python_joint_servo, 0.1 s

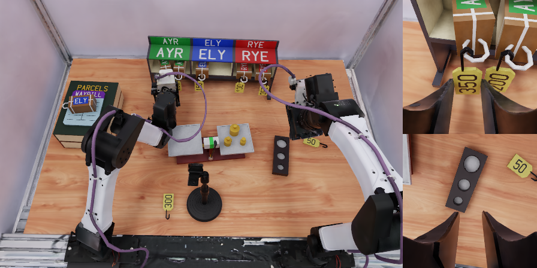R joints 9 80 68 -50 -2 -2, 309 -253 168, 47 10 -88, 22 -98 1, 30. L joints -25 126 61 58 -31 -3, 536 155 84, 99 12 -11, 12 -99 0, 31. Camera -164 16 965, 50 1 -86, 2 -100 0
right.servo_j([0.162, 1.398, 1.192, -0.869, -0.039, -0.043])
right.gripper.move(0.030)
left.servo_j([-0.441, 2.203, 1.073, 1.004, -0.547, -0.055])
left.gripper.move(0.031)

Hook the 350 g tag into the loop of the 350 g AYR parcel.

left.servo_j([-0.435, 2.203, 1.076, 1.003, -0.547, -0.051])
left.gripper.move(0.019)
